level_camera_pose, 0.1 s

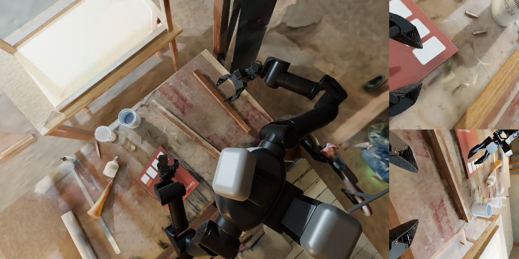R 137 1118 350, -70 64 -30, -39 0 92, 92. L -166 1278 -30, -7 89 44, 99 1 13, 69. Camera 1335, 0 99 13, 100 0 0
R534779338430564470461500592092 L458820243493589544599501513069

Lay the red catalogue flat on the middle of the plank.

L448820258499593537600501501092
